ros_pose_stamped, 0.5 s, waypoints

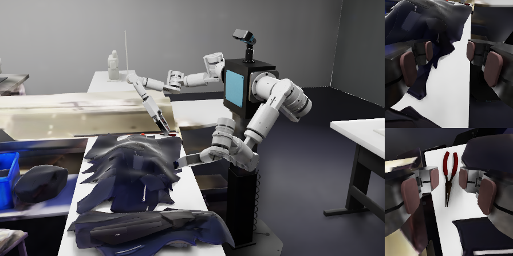R 338 -505 25, -46 21 -86, 42 91 0, 48. L 482 312 171, 0 -86 -51, -100 0 0, 76. Camera 943 1677 879, -32 -88 -34, -94 34 0
right_pose: {position: {x: 0.3384, y: -0.5051, z: 0.0252}, orientation: {x: -0.205, y: -0.943, z: -0.058, w: 0.256}}
right_gripper: {position: 0.0477}
left_pose: {position: {x: 0.4819, y: 0.3116, z: 0.1713}, orientation: {x: 0.614, y: -0.614, z: 0.350, w: 0.351}}
left_gripper: {position: 0.0761}

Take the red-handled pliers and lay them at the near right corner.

right_pose: {position: {x: 0.3344, y: -0.4949, z: 0.0933}, orientation: {x: -0.339, y: -0.915, z: -0.074, w: 0.205}}
right_gripper: {position: 0.0508}
left_pose: {position: {x: 0.4823, y: 0.3117, z: 0.1717}, orientation: {x: 0.616, y: -0.610, z: 0.352, w: 0.353}}
left_gripper: {position: 0.0762}
